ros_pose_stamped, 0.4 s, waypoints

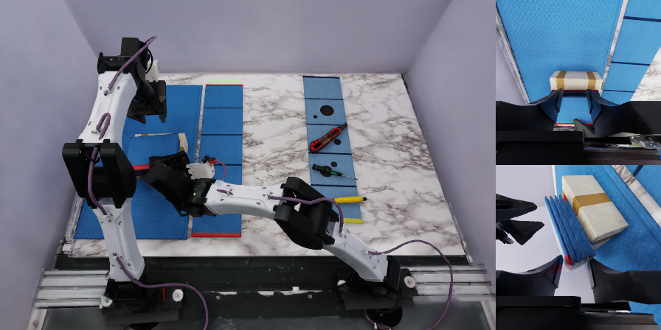R 337 271 101, 83 32 -46, -42 -19 -89, 50. L 481 289 151, 37 1 -93, 2 -100 0, 49. Camera -94 40 851, 49 -3 -87, -6 -100 0
right_pose: {position: {x: 0.3367, y: 0.2706, z: 0.1012}, orientation: {x: -0.710, y: 0.475, z: -0.298, w: 0.426}}
right_gripper: {position: 0.0503}
left_pose: {position: {x: 0.4807, y: 0.2895, z: 0.1505}, orientation: {x: -0.982, y: -0.011, z: -0.189, w: 0.003}}
left_gripper: {position: 0.0493}

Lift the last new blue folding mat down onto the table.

right_pose: {position: {x: 0.3418, y: 0.2247, z: 0.1448}, orientation: {x: -0.704, y: 0.478, z: -0.295, w: 0.434}}
right_gripper: {position: 0.0104}
left_pose: {position: {x: 0.4996, y: 0.2774, z: 0.1839}, orientation: {x: -0.962, y: 0.070, z: -0.263, w: -0.034}}
left_gripper: {position: 0.0397}
